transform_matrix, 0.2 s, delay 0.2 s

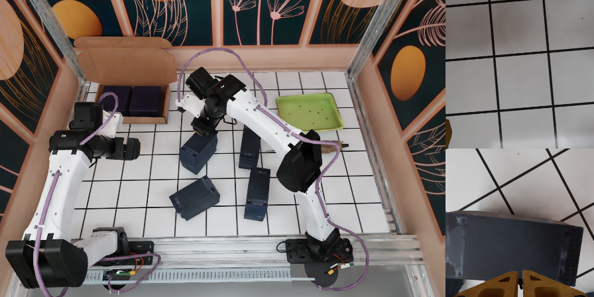R 342 54 175, 17 33 -93, 88 -47 -1, 2. L 268 300 188, 45 -4 -89, -8 -100 0, 91. Camera -166 -7 939, 49 -1 -87, -2 -100 0
right matrix: 0.441 0.882 0.165 0.342 0.820 -0.470 0.327 0.054 0.366 -0.009 -0.930 0.175; gripper: 0.002
left matrix: 0.887 -0.083 0.454 0.268 -0.074 -0.997 -0.039 0.300 0.456 0.001 -0.890 0.188; gripper: 0.091

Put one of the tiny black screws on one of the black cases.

right matrix: 0.440 0.885 0.155 0.341 0.822 -0.466 0.327 0.063 0.361 -0.016 -0.932 0.157; gripper: 0.000
left matrix: 0.887 -0.084 0.454 0.268 -0.075 -0.996 -0.038 0.300 0.455 0.000 -0.890 0.188; gripper: 0.092
